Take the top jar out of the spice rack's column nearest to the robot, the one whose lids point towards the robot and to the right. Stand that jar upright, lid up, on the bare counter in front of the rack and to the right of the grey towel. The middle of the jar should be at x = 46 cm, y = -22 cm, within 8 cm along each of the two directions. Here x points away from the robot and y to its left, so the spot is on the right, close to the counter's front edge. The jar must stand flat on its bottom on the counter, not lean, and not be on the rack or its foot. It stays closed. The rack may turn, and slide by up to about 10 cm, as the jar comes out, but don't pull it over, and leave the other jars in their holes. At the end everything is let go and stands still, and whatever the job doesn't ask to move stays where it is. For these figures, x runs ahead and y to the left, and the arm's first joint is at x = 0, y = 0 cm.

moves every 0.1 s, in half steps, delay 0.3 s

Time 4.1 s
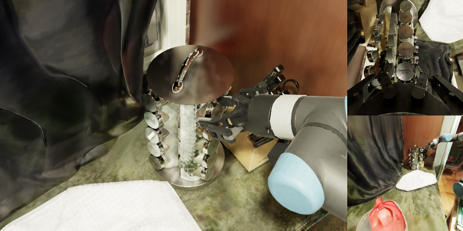C552 R516650369433553551439500421060

R500500500500500500460
R500500500500500500460
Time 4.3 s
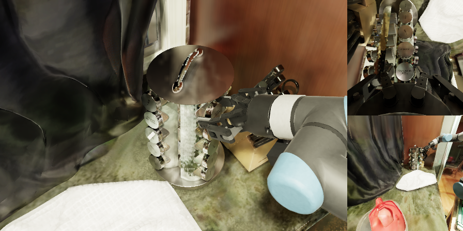C552 R516650369433553551440500420044

R500500500500500500460
R500500500500500500460
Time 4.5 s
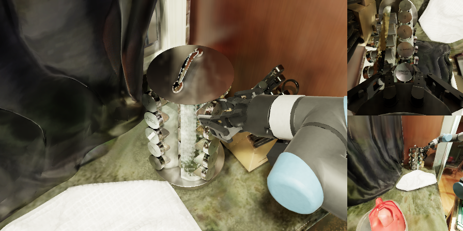C552 R515650369433553551440500420041

hold
hold
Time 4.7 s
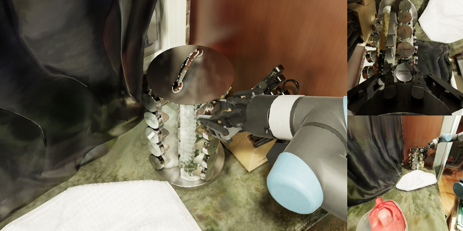C552 R515650369433553551440500420041

hold
hold
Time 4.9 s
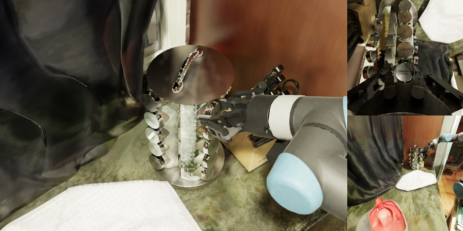C552 R515650369432553551440500420041

R502496499
R503494498
